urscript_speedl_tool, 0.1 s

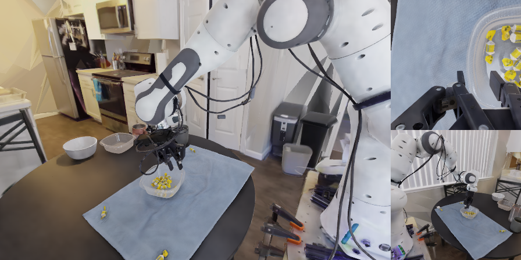R -77 449 660, 29 95 -8, -91 31 29, 37. Camera 568, 0 40 92, 100 0 0

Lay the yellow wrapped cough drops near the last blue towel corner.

speedl(in_tool([0.003, 0.006, 0.020, 0.00, 0.00, 0.00]), a=5)
rq_move(148)
